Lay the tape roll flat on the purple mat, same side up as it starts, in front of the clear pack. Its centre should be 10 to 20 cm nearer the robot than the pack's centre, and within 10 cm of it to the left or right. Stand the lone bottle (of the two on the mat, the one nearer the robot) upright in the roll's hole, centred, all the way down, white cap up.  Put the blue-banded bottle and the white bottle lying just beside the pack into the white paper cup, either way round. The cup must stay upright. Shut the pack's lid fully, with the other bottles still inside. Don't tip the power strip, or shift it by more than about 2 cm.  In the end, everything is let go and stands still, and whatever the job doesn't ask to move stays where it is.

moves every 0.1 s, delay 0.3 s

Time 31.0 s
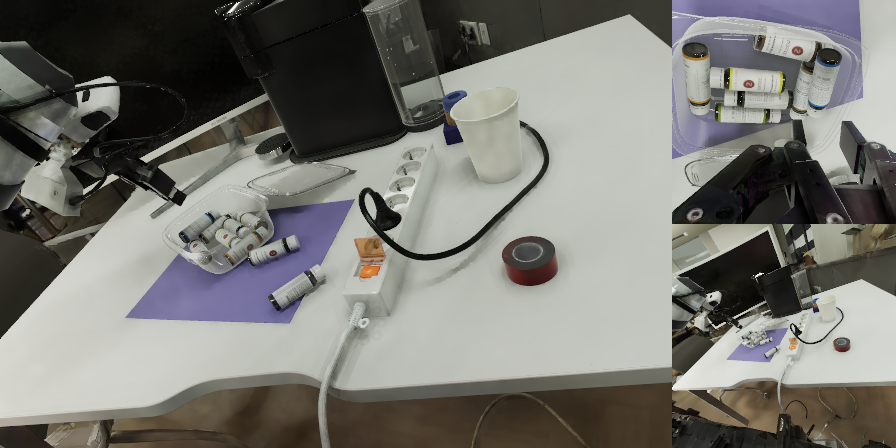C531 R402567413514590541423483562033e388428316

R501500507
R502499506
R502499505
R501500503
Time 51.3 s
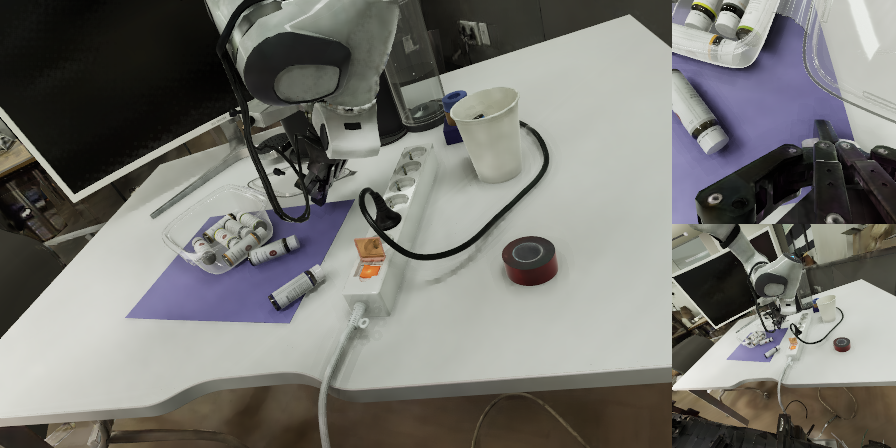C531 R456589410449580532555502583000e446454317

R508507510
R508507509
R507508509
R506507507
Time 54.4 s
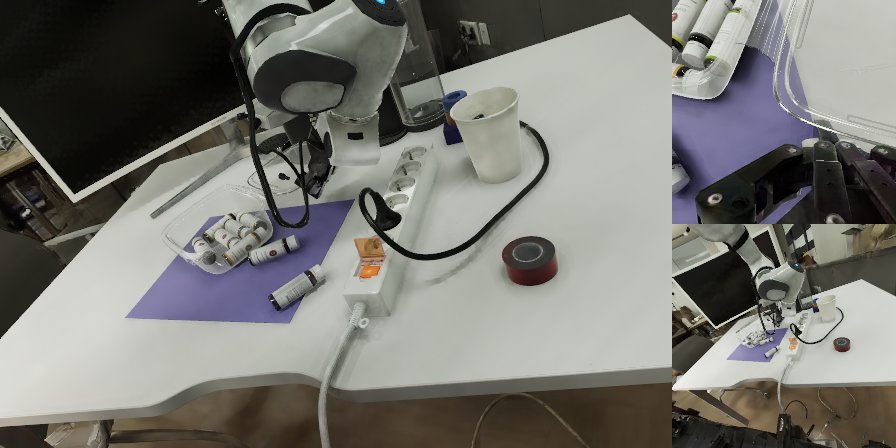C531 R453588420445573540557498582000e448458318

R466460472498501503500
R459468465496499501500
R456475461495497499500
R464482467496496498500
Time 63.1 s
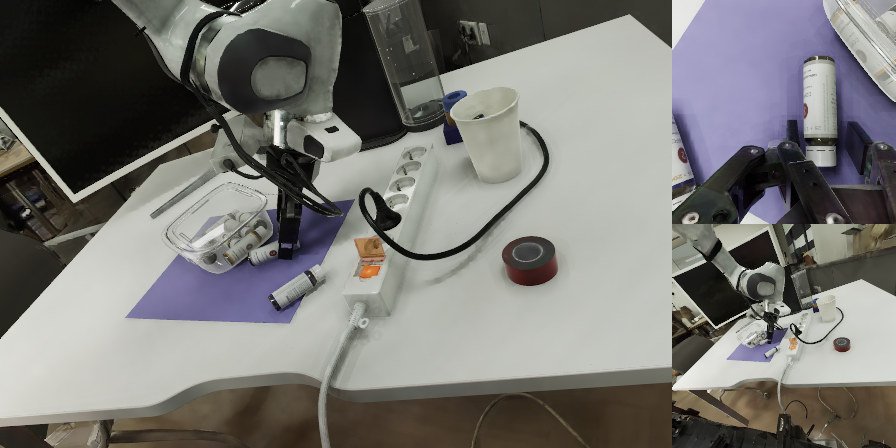C531 R440593392450587495490500599041e438449320

hold
hold
hold
hold
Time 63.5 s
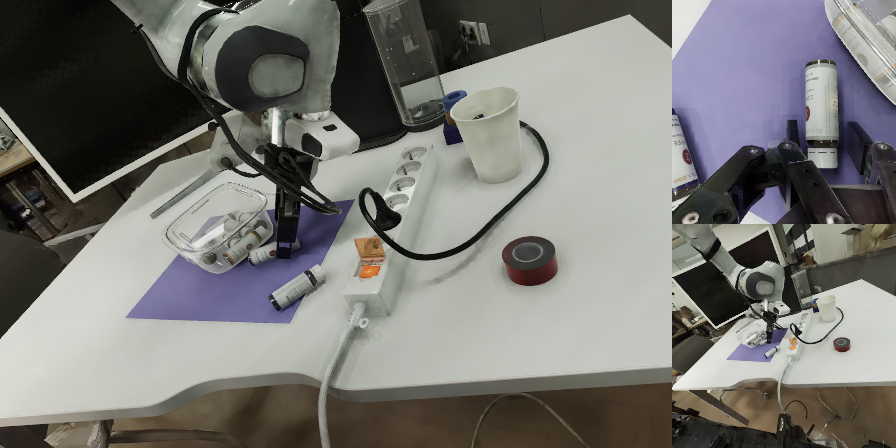C531 R440593391450587495490500599041e438449320

R500501501500500500460
R500501501500500500460
R500501501500500500463
R500501501500500500473
R500501501500500500477
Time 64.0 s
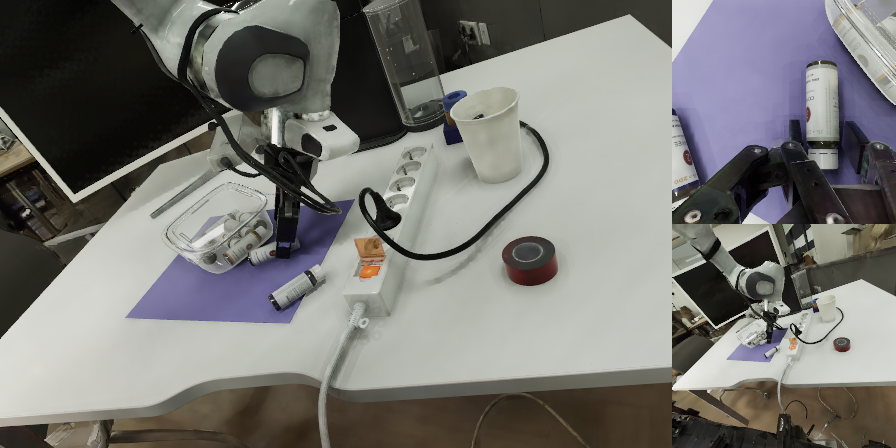C531 R440592391450587494489500599027e438449320

R500501501500500500478
R500501501500500500478
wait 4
R507485501
R513470502
R523450503503496497490
R531434502505492494490
R537425500508487490490
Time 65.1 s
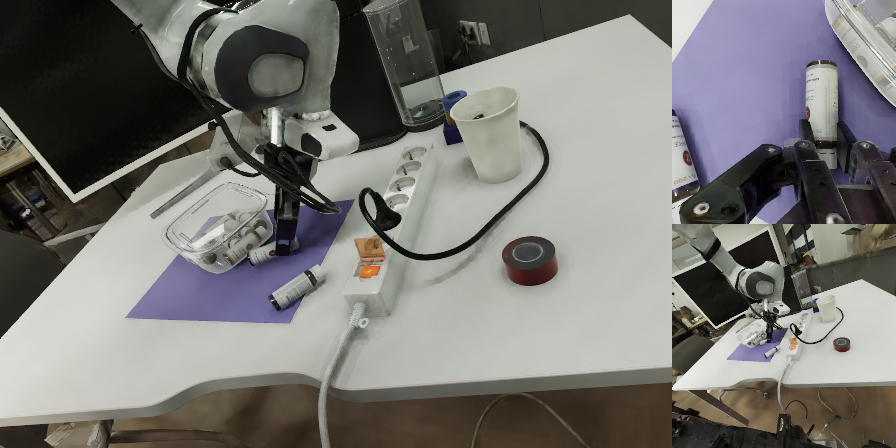C531 R440591392450586494489500599022e437447319

R538422497509484488490
R540429495510482487490
R542437493511480486490
R545451492511479486490
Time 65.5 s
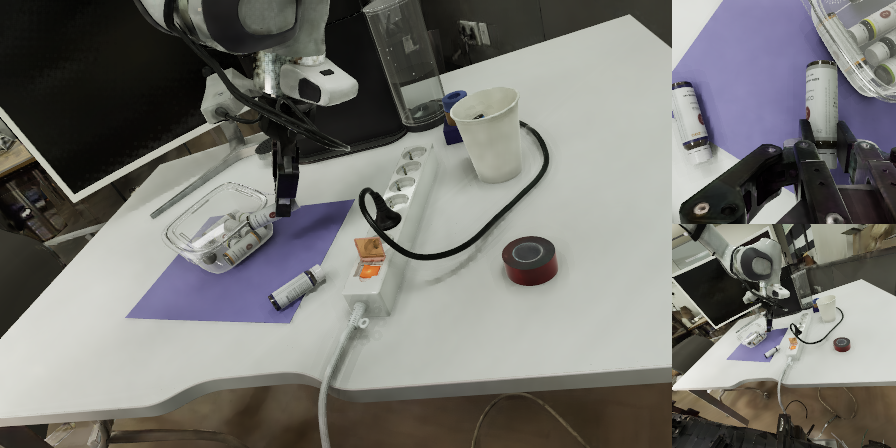C531 R449573395457590497480494598022e434439314

R547462492511479486490
R548473493511479486490
R550480496512480485490
R537488497509485489490
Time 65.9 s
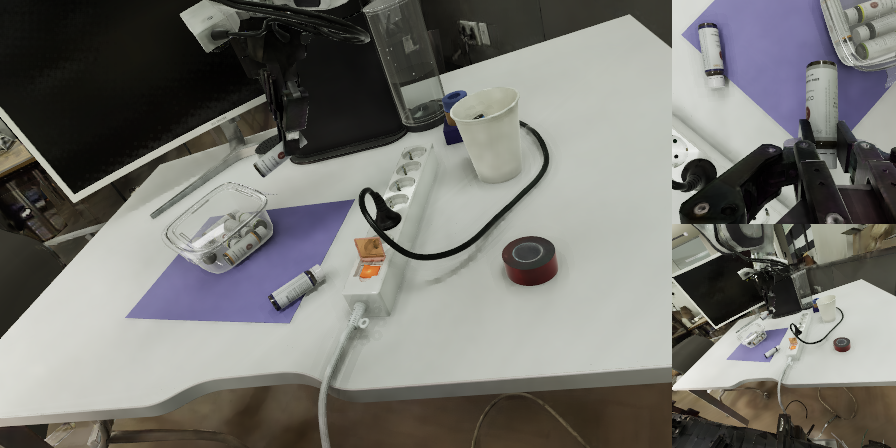C531 R460557396468595500463488592022e430432308

R538492498509485489490
R541494500510483487490
R549494502512481485490
R552495501512480484490
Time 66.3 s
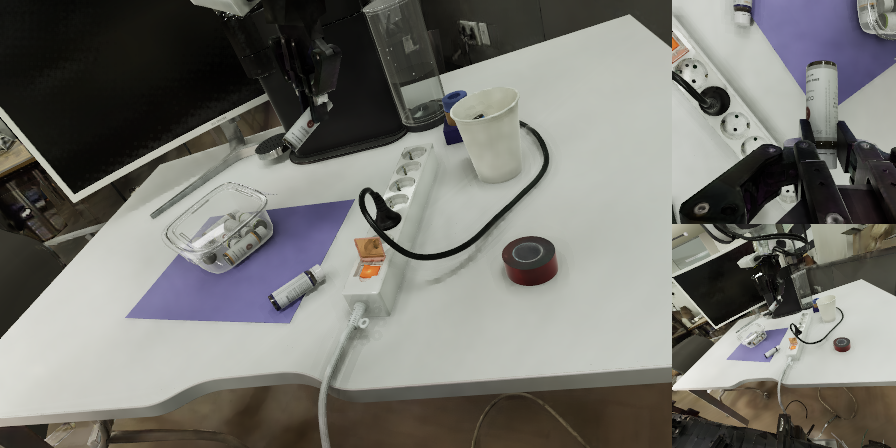C531 R473550396478597505446484583022e429429305

R554495501513480484490
R554496501513479484490
R554497502513479484490
R553499504513479485490
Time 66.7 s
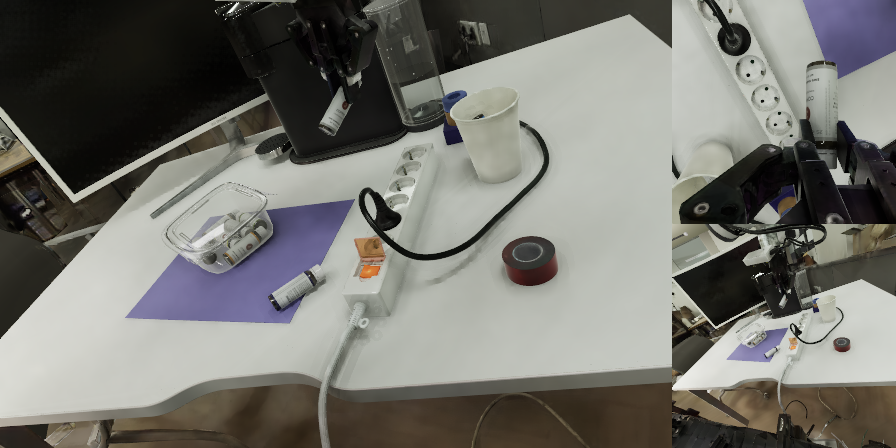C531 R487548398490598514429483568022e431429303

R553500507513479485490
R551500508513479486490
R539501509510485489490
R536500510509487491490
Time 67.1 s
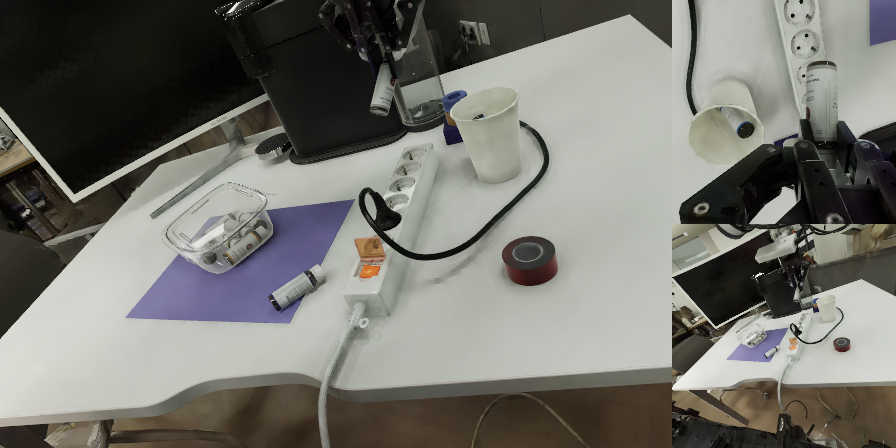C531 R500547398499597524416487553022e434429301

R532498513509488492490
R531497514509489492490
R530498512509490493490
R524499510507493495490
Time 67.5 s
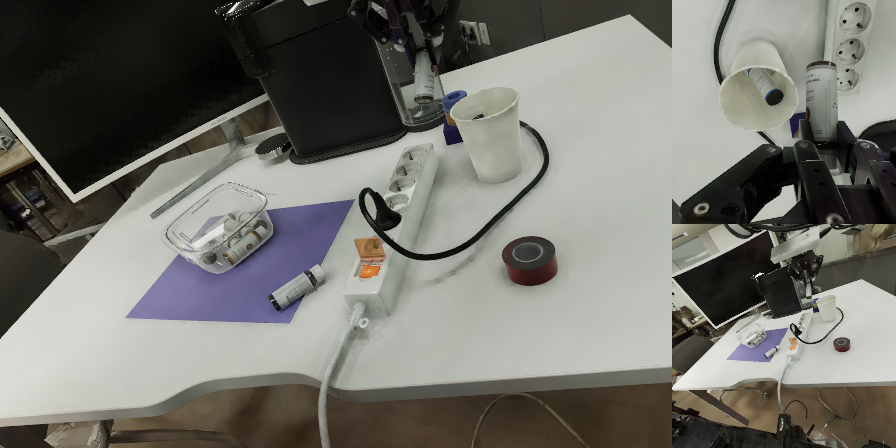C531 R511547398505595531408492538022e439432299

R521499509507494496490
R519499510506495496490
R519498510506495496490
R519498509506495496490
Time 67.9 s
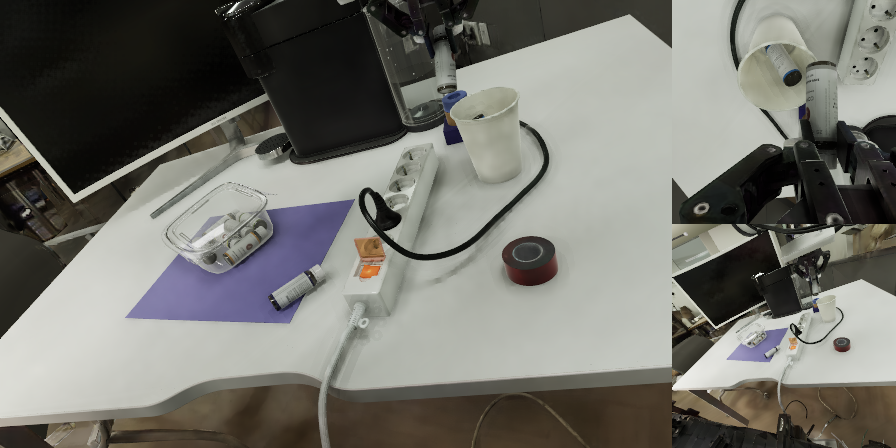C531 R517547399507593537404496529022e442434298

R519498509506496496490
R519499508506496496490
R517499508506497496490
R514499508505498497490
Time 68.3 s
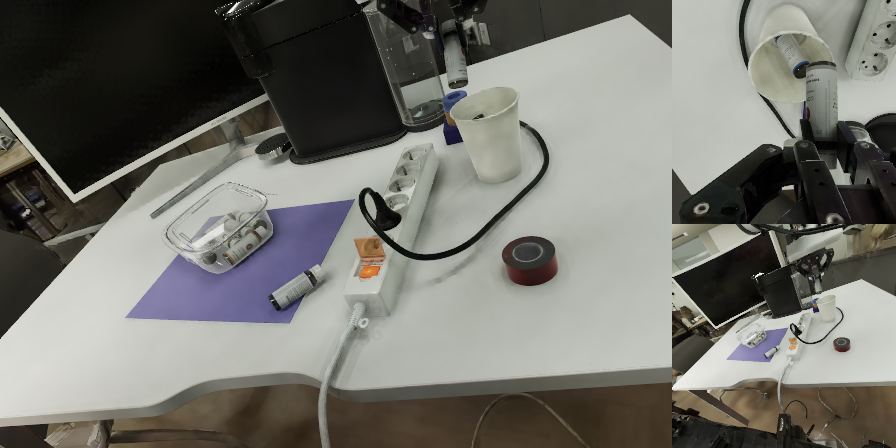C531 R520546399508592539403497525022e444435297

R511499508504498498490
R509499507504499498490
R508499507504499498490
R508499506504499499490
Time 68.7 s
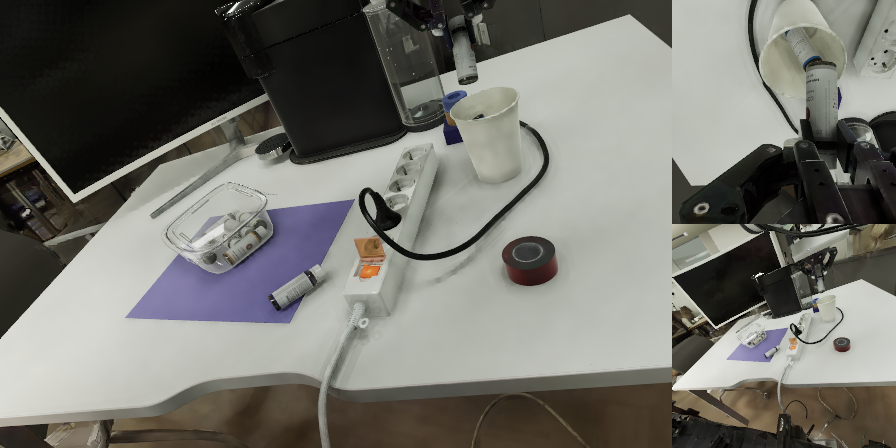C531 R523546400509591541403499522022e446436297

R508499505504499499490
R508500504503500499490
R506500503
R503500503
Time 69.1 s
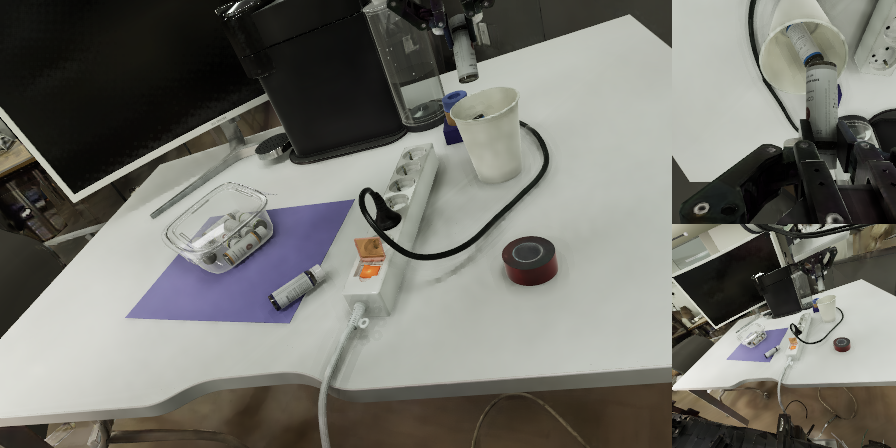C531 R523546401509590543402499522022e446436297

R500500503
hold
hold
hold
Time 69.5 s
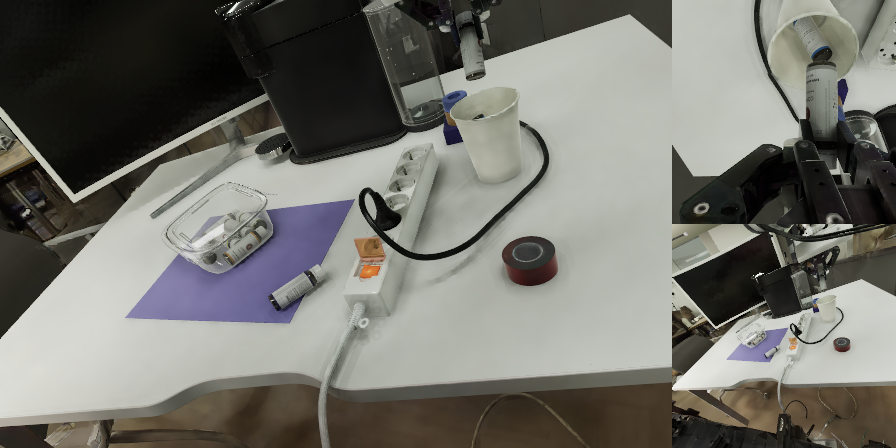C531 R525546402509589545402499522022e447437297

hold
R502513497
R504527495
R504540495
R504546496
R503539497
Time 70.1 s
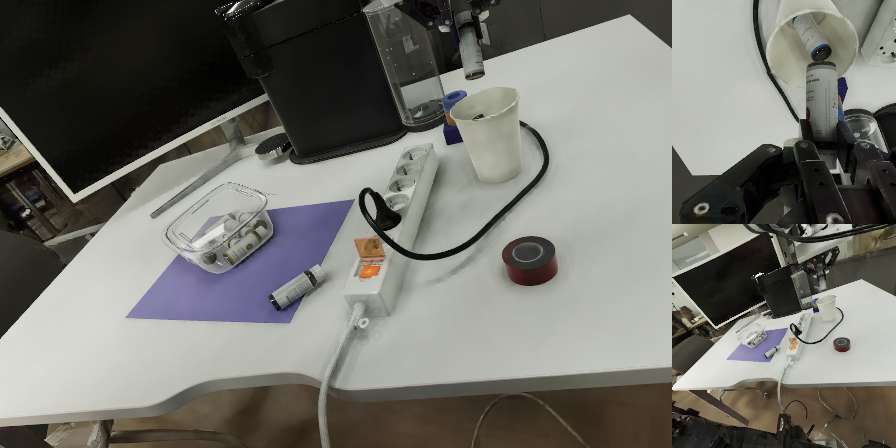C531 R525548402509589545402499522022e449439297

R503532498
R503525500
R503520500
R503516500
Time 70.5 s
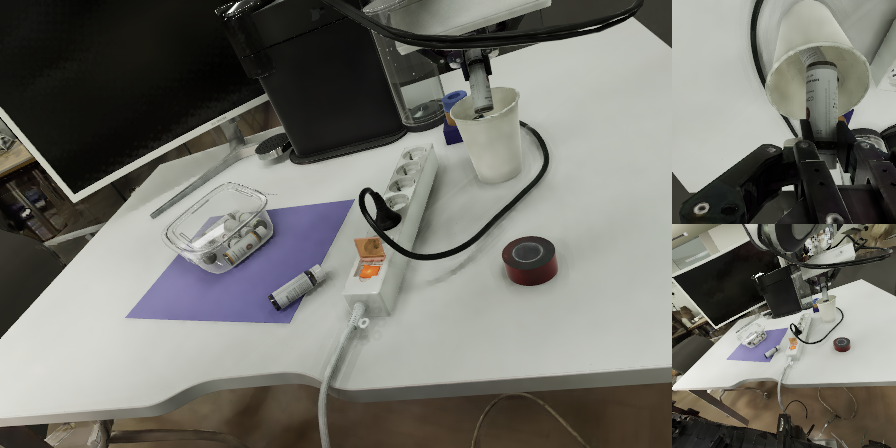C531 R525560401509589545402498522022e452444298

R503514500
R503513500
R503512500
R502512500
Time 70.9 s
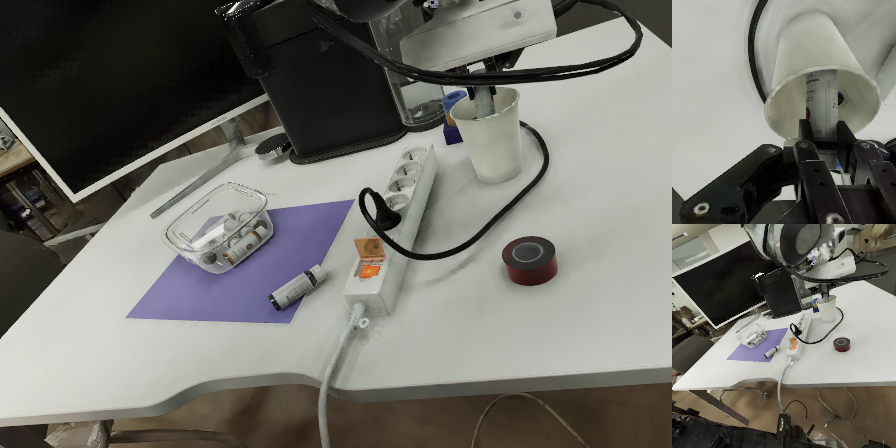C531 R525565401508589545402498522022e454447299

R502512500
R502511500
R502508500
R503506500
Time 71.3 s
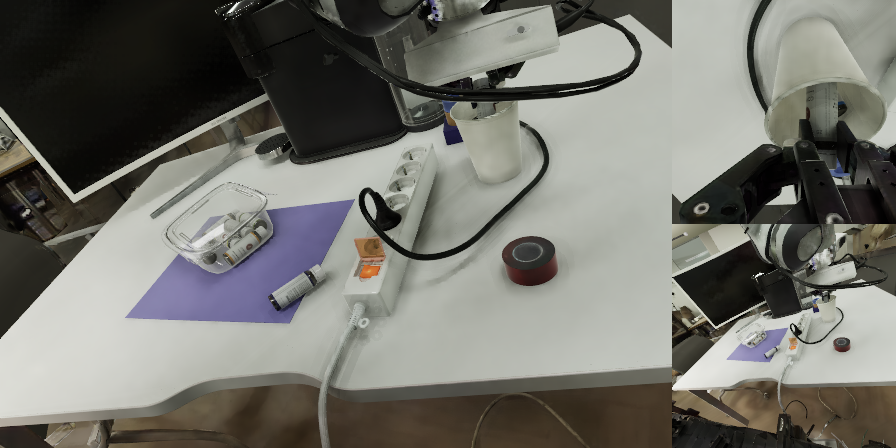C531 R525568401508589546403498522022e455449300

R503503500
R503502500
R502502500
R502502500
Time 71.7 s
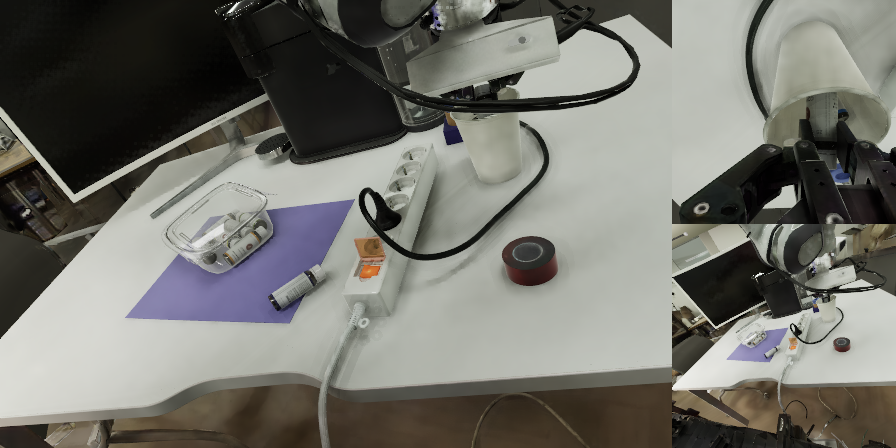C531 R525570401508589546403498522022e456450300

R501502500
hold
hold
hold
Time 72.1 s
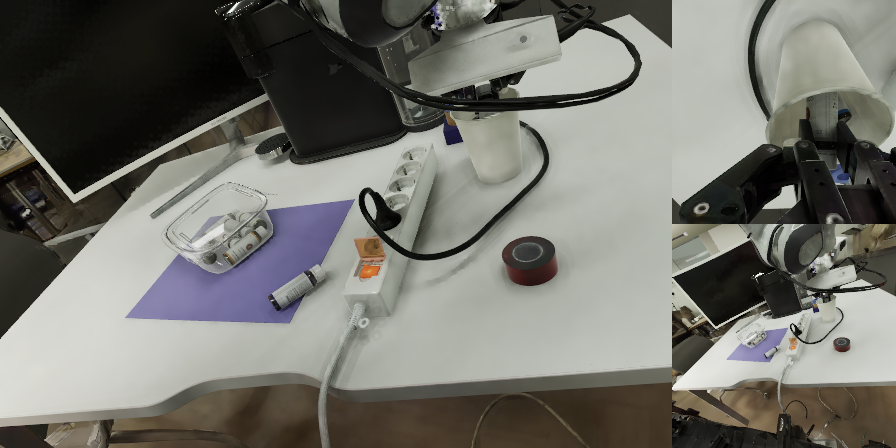C531 R526570401509589545402499522022e456450301

hold
hold
hold
hold
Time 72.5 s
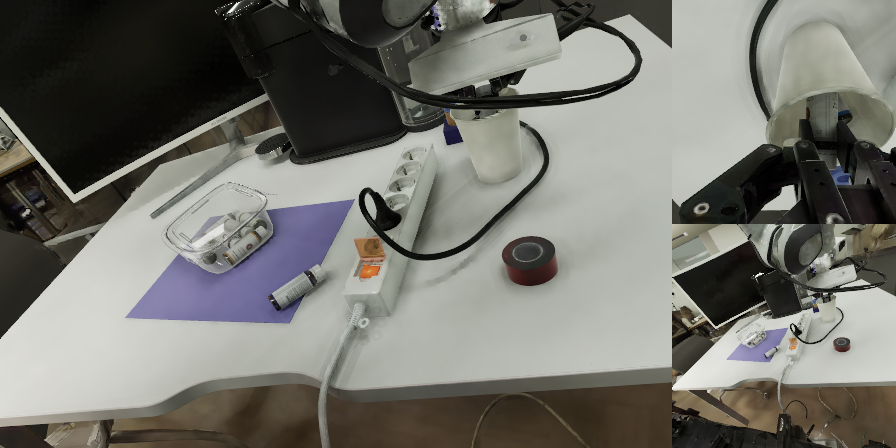C531 R526570401509589544402500521022e455450301

R499500500500501500514
R500500500500501500509
R499500500500500500509
hold
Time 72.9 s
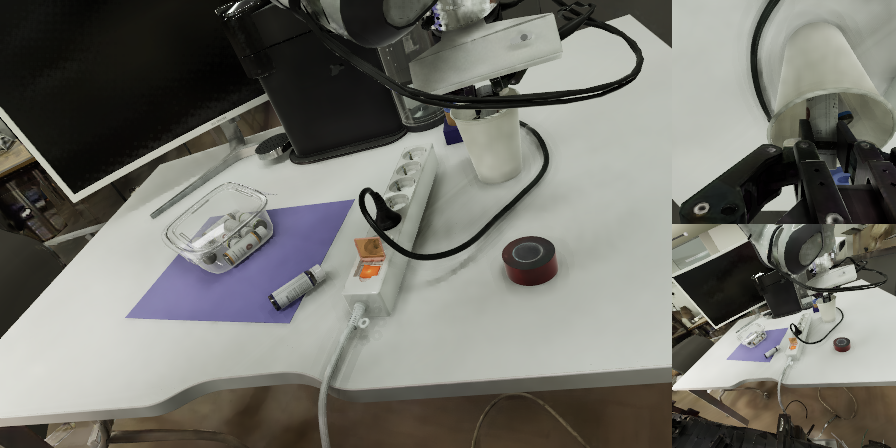C531 R526570401509589544402500521022e455450301

hold
hold
hold
hold
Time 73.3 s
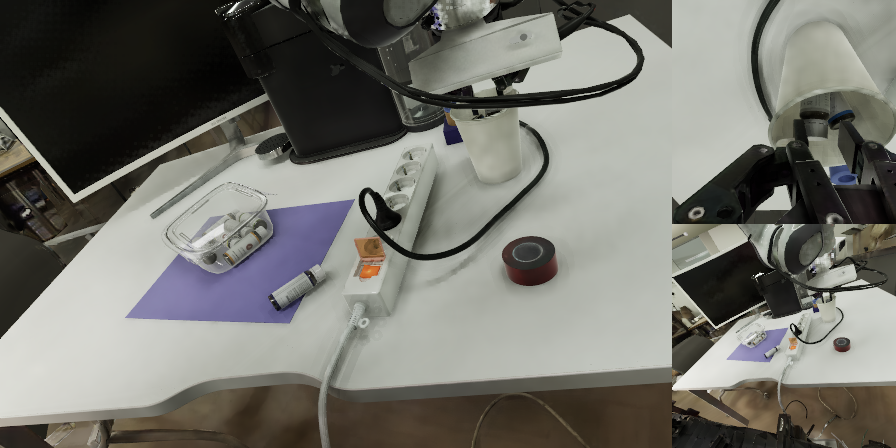C531 R526570401510589544402500521031e455450301

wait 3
R498483496
R498466493
R495460479496497501507
R492460464491494502507
R488467455488492502505
R486478446485490502509
R485488441483489501509
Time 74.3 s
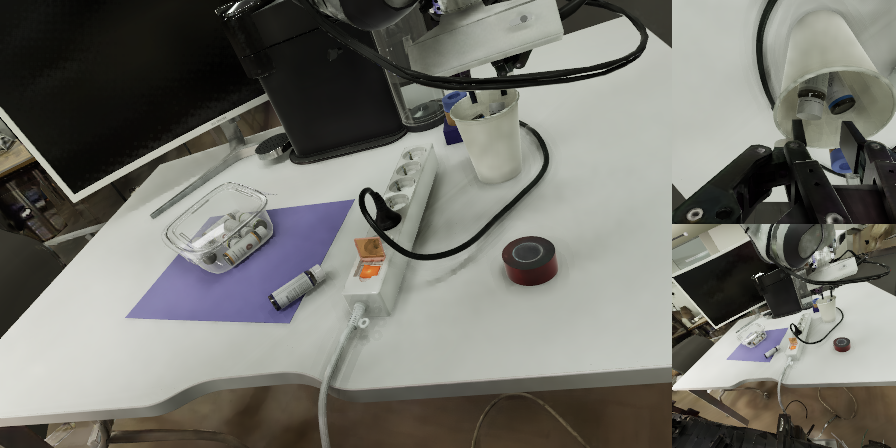C531 R527564400509590544402501520038e454446299

R485494443483488501506
R485497442483487501508
R484496442482486501509
R485495446484487501506
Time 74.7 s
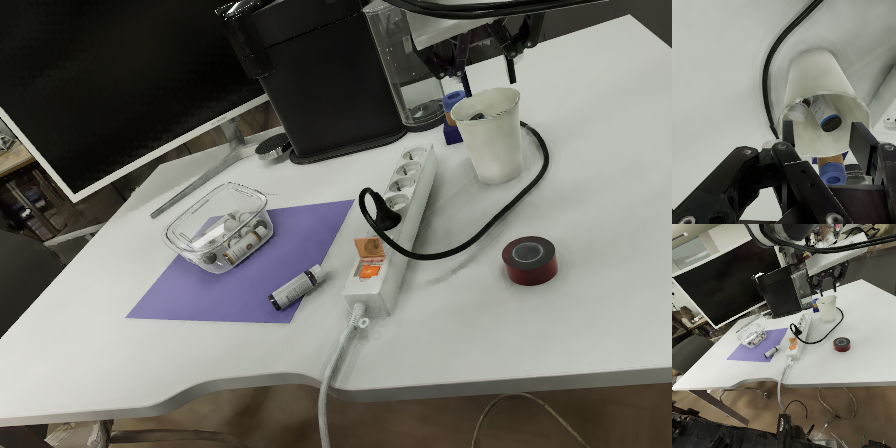C531 R525560389506594533401502513047e450440296

R485498447484487501510
R485502447485488501510
R485505445484487501506
R487502458489490501500
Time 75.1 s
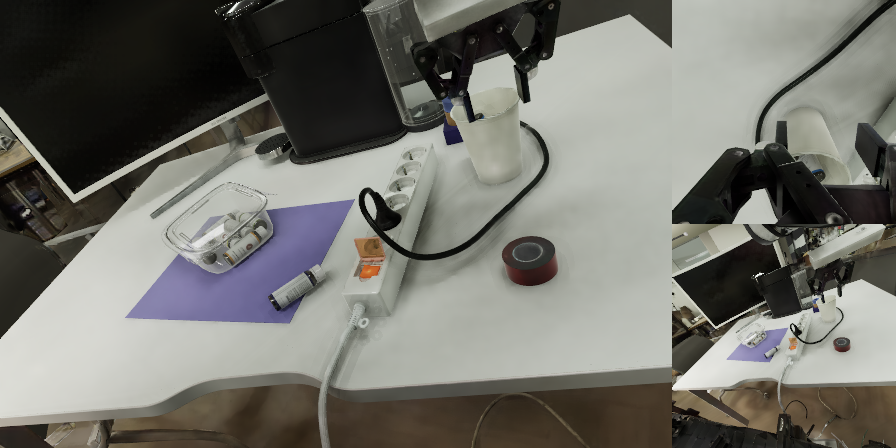C531 R523561375502598518400502501057e448436294

R488510463492492501506
R488517466494494501507
R489526464494495501505
R491521472496495501500
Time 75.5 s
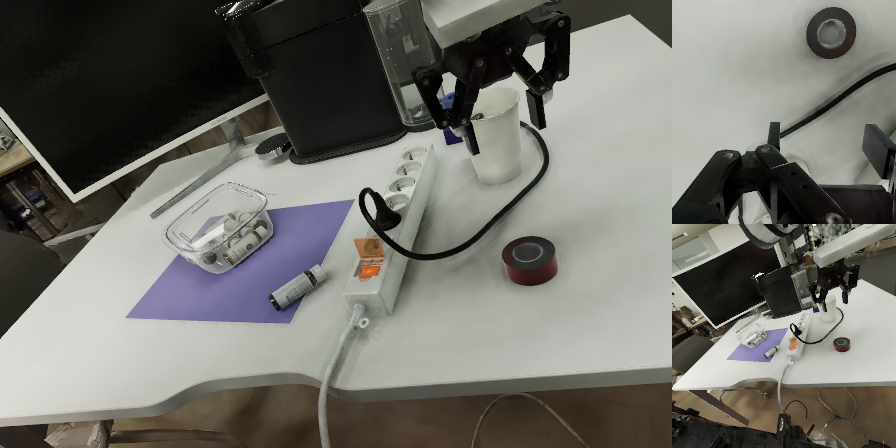C531 R521565362501600506400501492066e446435293

R494527477498496500500
R496533481500497500500
R497534483
R498536486
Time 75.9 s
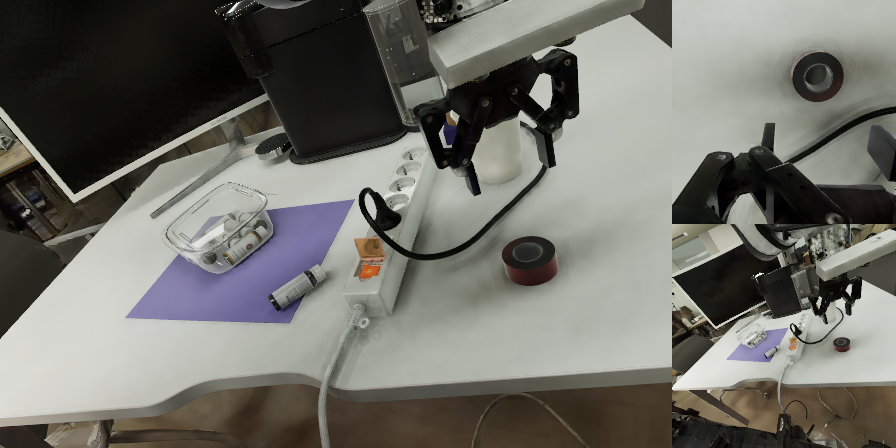C531 R519571353499600500401499489072e447435293

R499533490
R500528494501497499500
R501519496500497499500
R501515497
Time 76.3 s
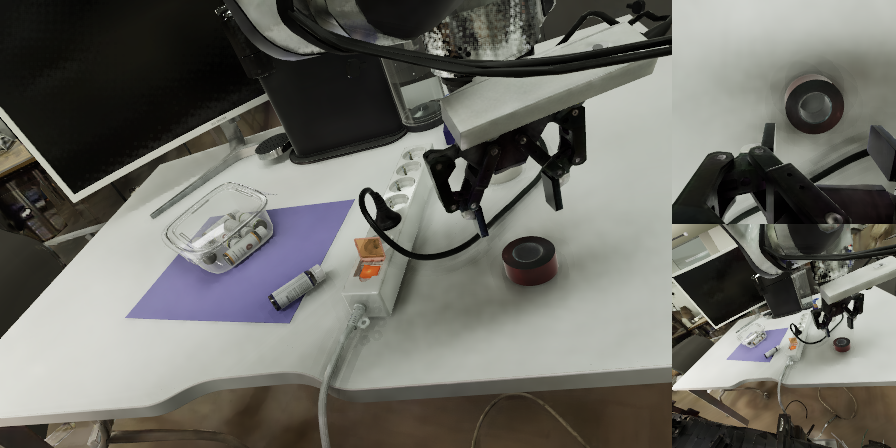C531 R518583348499600500401499489072e450439294

R502512498
R503510499
R504510499
R505510500
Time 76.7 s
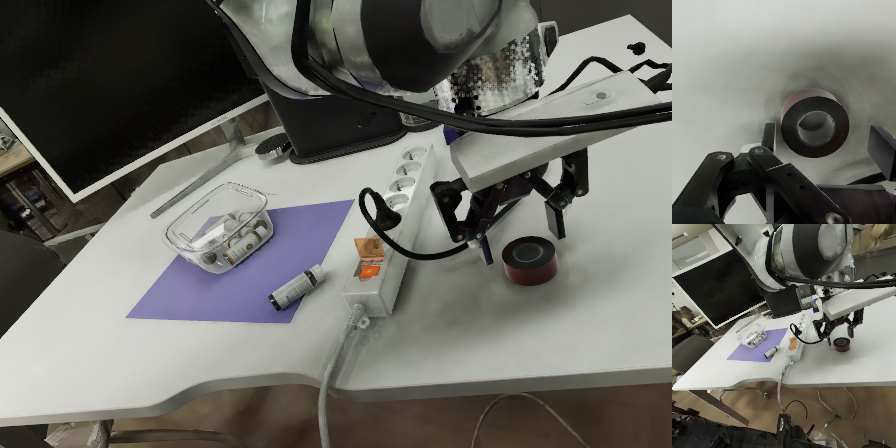C531 R517589348499600500401499488072e452442295

R505510500
R506510500
R506508500
R507505500
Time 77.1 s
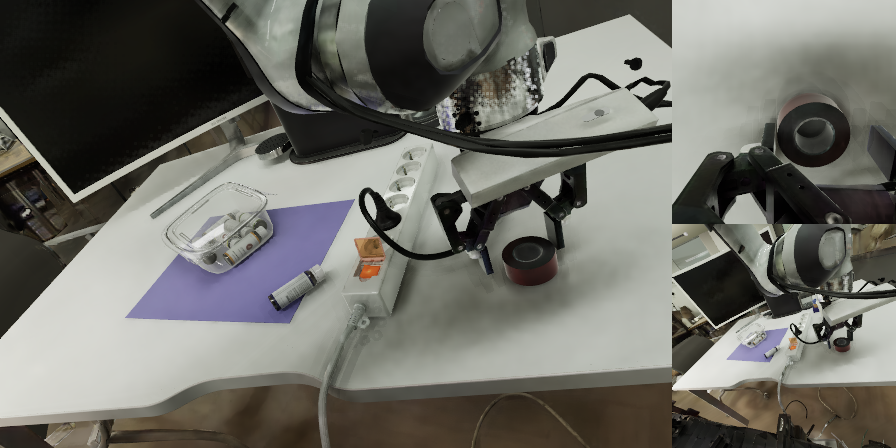C531 R516592347499600499401499488072e453443296

R507502500
R506500501
R506499501
R506500500
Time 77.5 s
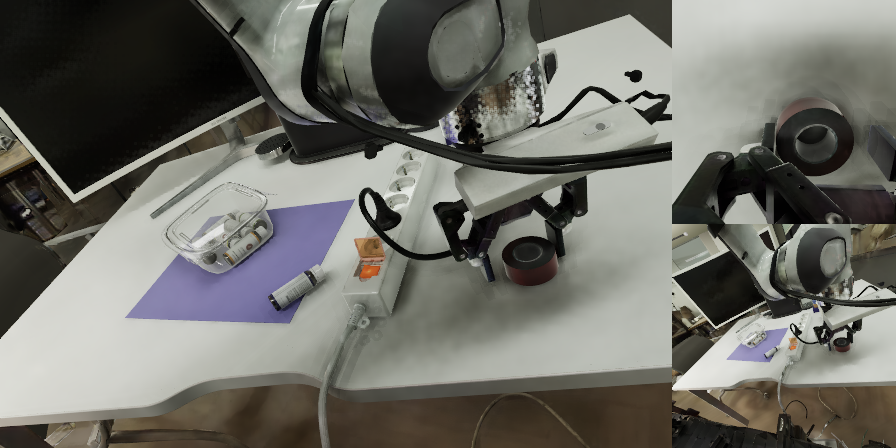C531 R516594347499600500401499488072e454445296

R505500500
R503501500
hold
hold
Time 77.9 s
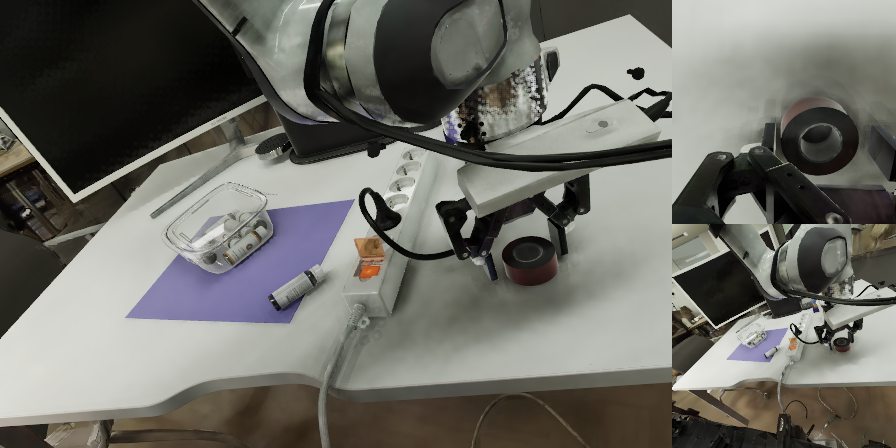C531 R517594347500600499401500488072e454445297

hold
hold
hold
hold
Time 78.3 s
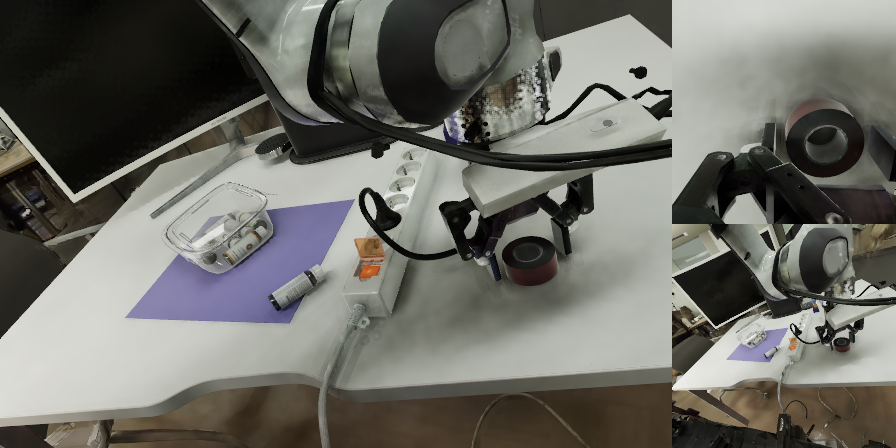C531 R518594347500600499401500487072e454445297

R500499500501500500460
R500499500501500500460
R499499500501501501460
R499499499500501501460
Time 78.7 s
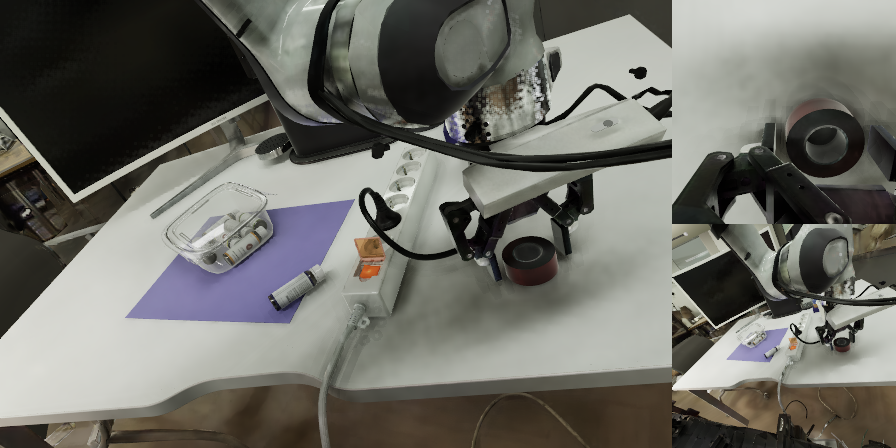C531 R518594347500600499401500486068e455446297

R499499499500501501460
R499500499500500501460
R499500499500500501460
hold
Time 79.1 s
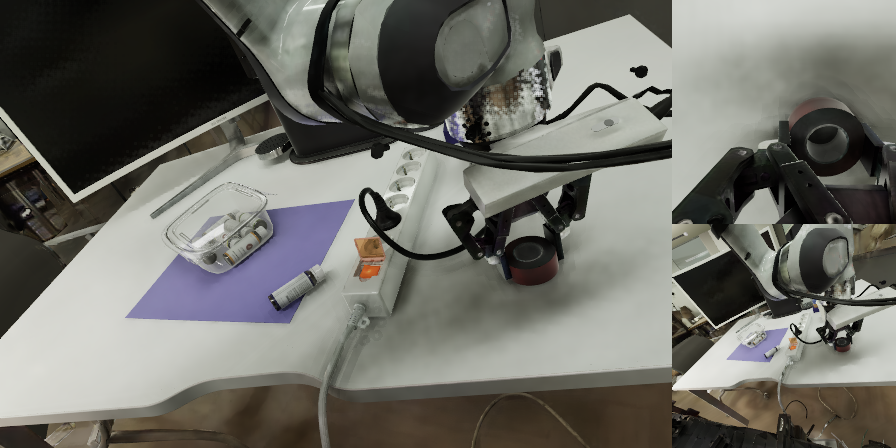C531 R518594348500600500401500487052e455446297

hold
hold
hold
R497483500
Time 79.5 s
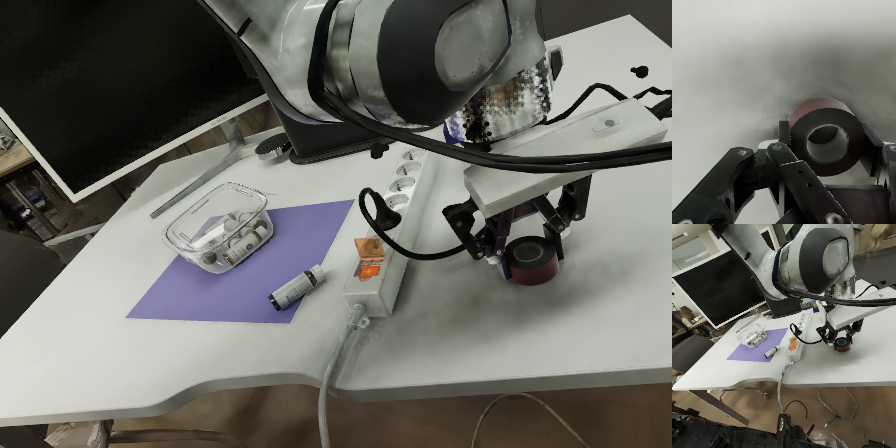C531 R518594348500600500401500487052e454445297

R495466500
R492442502
R489423502
R474416503499503499490
R459418503499507499490
R460442500499506500490
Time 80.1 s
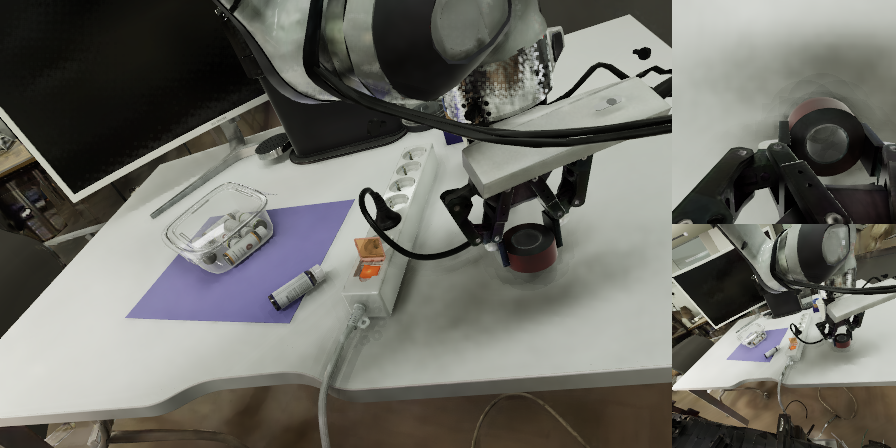C531 R519588349499600501401499487052e452442295

R454461500499509500490
R451476501498512499490
R447483503498515499490
R456487503499512499490
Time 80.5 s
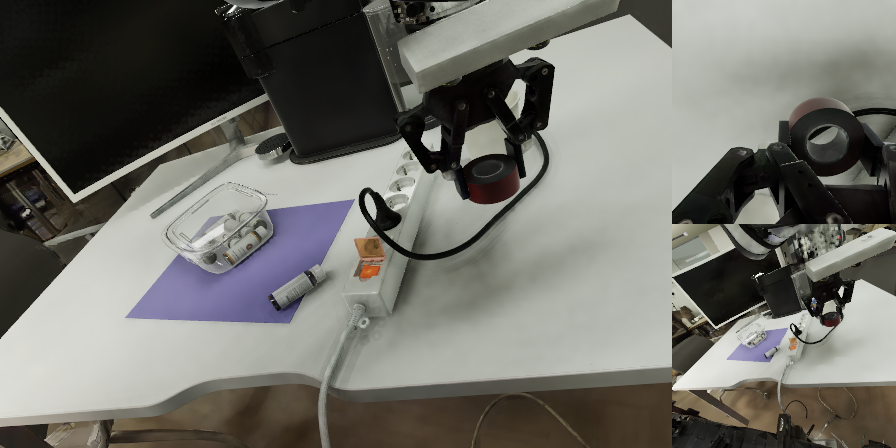C531 R513567352499600501401499490052e441430292

R456488505499513498490
R456489506500515498490
R452491508500517497490
R460492506500514497490
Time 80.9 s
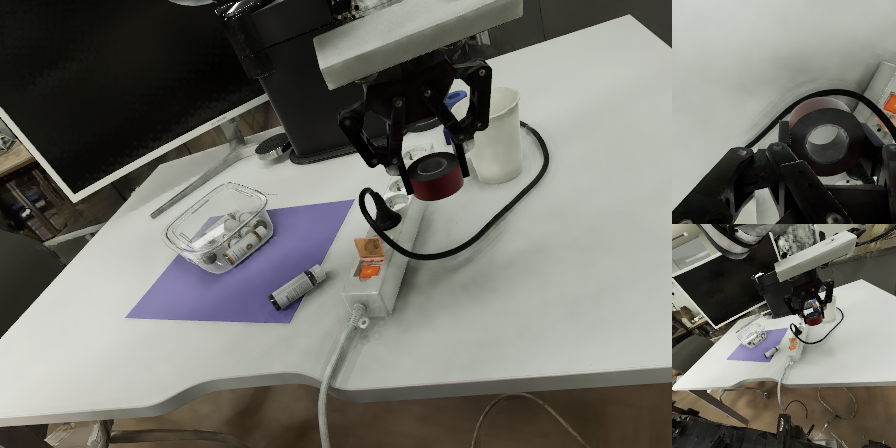C531 R500564354498600500400498499052e434425291

R458493507500514497490
R457493507501515497490
R453494508501517497490
R461494506501514497490
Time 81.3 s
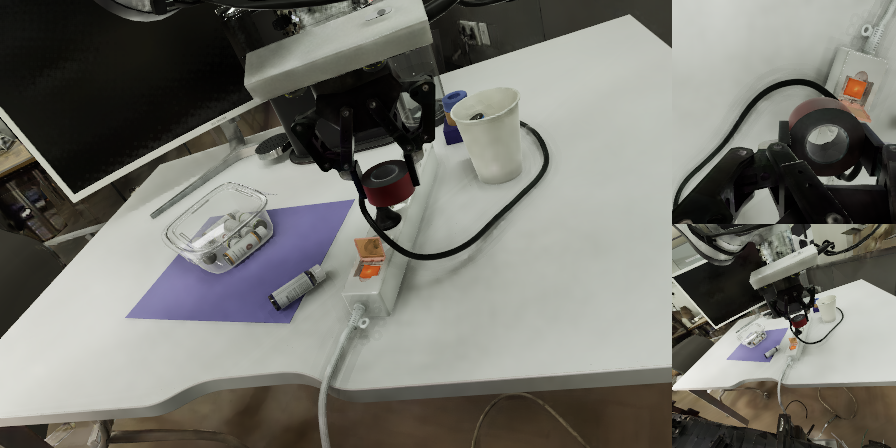C531 R488563357497600499401497511052e428422292

R460493507501514497490
R459493507501516496490
R454494509501517496490
R461494506501514497490
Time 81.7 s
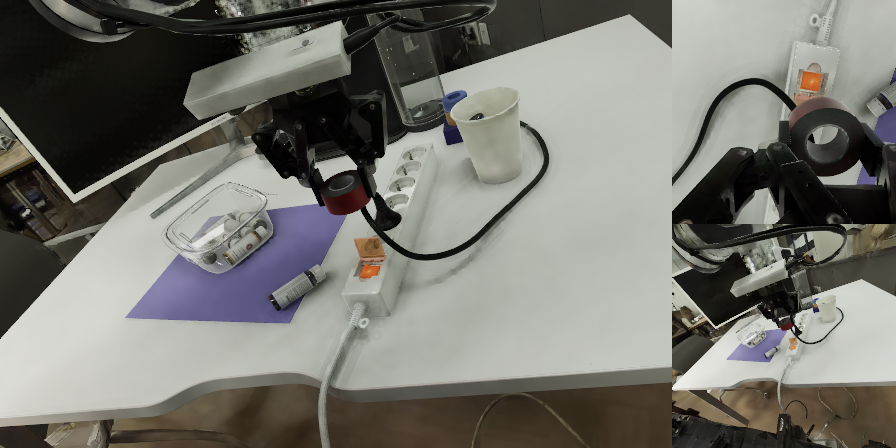C531 R477563360497600499403497523052e423420292

R460494506501514497490
R459493506501516497490
R455494508502518497490
R462494506502514497490
